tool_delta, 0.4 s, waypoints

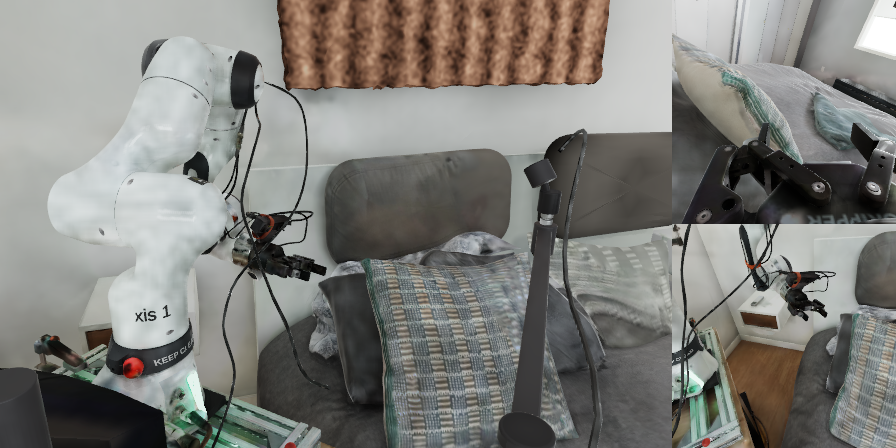R -42 485 1036, 90 12 -42, -38 -27 -89, 88. Camera 830, 0 33 94, 100 0 0

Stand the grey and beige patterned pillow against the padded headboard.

R471478535534542465499
